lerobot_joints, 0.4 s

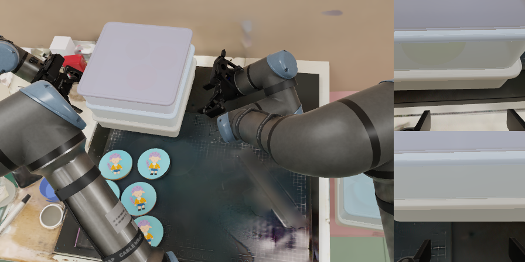R joints -65 -135 -96 -8 128 -46, 661 94 47, 11 73 -67, 99 -14 0, 87. L joints -50 -141 -61 -103 63 147, 655 462 49, -11 -67 -73, -99 15 0, 87. Camera 13 -7 987, 49 10 -86, 6 -99 -8
{"right_j1.pos": -65.0, "right_j2.pos": -134.8, "right_j3.pos": -95.6, "right_j4.pos": -8.5, "right_j5.pos": 128.1, "right_j6.pos": -46.2, "right_grip.pos": 99, "left_j1.pos": -50.4, "left_j2.pos": -140.9, "left_j3.pos": -60.7, "left_j4.pos": -103.4, "left_j5.pos": 63.4, "left_j6.pos": 146.6, "left_grip.pos": 99}

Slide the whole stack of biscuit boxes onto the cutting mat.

{"right_j1.pos": -63.7, "right_j2.pos": -137.7, "right_j3.pos": -92.0, "right_j4.pos": -8.3, "right_j5.pos": 127.4, "right_j6.pos": -44.7, "right_grip.pos": 100, "left_j1.pos": -52.1, "left_j2.pos": -140.4, "left_j3.pos": -63.6, "left_j4.pos": -99.4, "left_j5.pos": 62.5, "left_j6.pos": 144.9, "left_grip.pos": 99}
